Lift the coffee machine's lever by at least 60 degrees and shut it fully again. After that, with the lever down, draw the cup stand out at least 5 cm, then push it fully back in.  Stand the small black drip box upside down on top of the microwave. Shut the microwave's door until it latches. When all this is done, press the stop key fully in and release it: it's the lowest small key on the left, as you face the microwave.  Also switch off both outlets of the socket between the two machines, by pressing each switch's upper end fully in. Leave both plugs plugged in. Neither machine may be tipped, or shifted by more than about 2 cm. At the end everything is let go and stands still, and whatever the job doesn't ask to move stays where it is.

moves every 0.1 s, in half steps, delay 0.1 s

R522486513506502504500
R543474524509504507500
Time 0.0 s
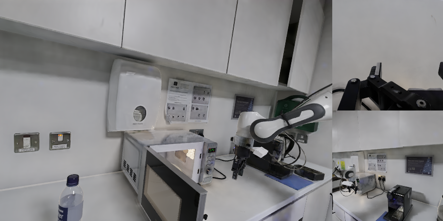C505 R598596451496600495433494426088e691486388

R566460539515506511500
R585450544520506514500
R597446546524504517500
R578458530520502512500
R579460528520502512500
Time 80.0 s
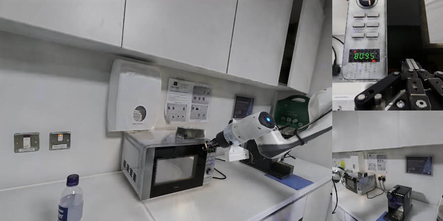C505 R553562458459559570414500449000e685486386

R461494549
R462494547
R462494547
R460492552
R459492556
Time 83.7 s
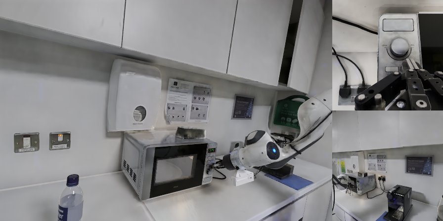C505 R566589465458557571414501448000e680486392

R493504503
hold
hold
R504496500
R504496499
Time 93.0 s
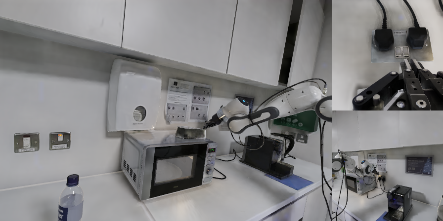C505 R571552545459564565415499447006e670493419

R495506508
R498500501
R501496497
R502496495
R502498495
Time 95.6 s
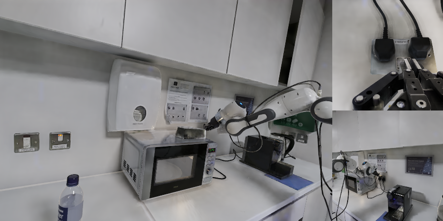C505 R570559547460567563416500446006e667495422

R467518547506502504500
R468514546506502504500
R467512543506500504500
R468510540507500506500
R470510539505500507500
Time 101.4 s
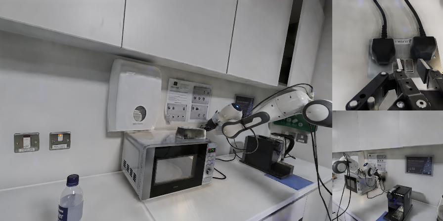C505 R568561551459565565415500447033e664497425

R531456447500500500530
R530458450500500500540
R531458452500500500531
R524470463500500500521
R518482474500500500512
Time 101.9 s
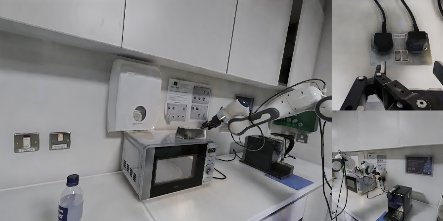C505 R572553544459564565416500446080e670493419

R513492482
R506496489
R503496492
R502494493
R502492493
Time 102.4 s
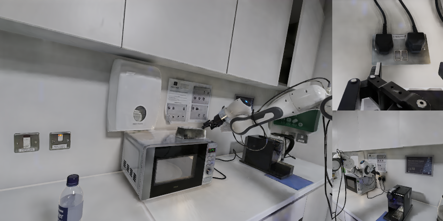C505 R573552542459564565416500446088e672491416

R502494495
R501496497
hold
hold
hold
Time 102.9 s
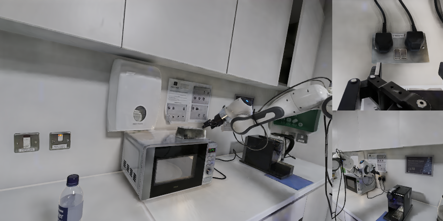C505 R574551541458564565416500446088e673491416

hold
hold
hold
hold
hold
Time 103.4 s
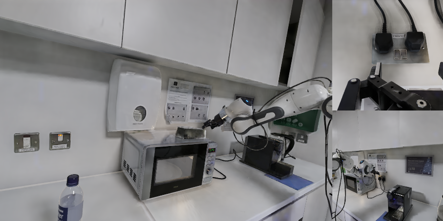C505 R574551541459564565416500446088e673491416

hold
hold
hold
hold
hold
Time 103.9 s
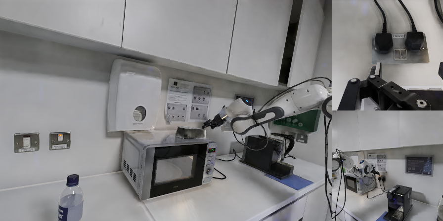C505 R574552541459564565416500446088e673491416

done
